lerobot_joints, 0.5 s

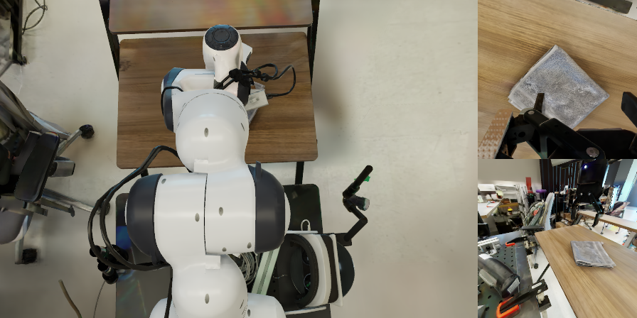R joints 1 17 -2 -127 0 144 -18, 549 -14 180, -1 -2 -100, -31 95 -1, 88. Camera 99 -47 1297, 25 0 -97, -1 -100 -1
{"j1.pos": 0.8, "j2.pos": 17.2, "j3.pos": -2.1, "j4.pos": -126.9, "j5.pos": -0.1, "j6.pos": 143.8, "j7.pos": -18.4, "grip.pos": 100}

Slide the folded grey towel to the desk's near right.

{"j1.pos": -0.5, "j2.pos": 30.1, "j3.pos": -1.0, "j4.pos": -115.7, "j5.pos": 1.7, "j6.pos": 145.9, "j7.pos": -24.6, "grip.pos": 100}
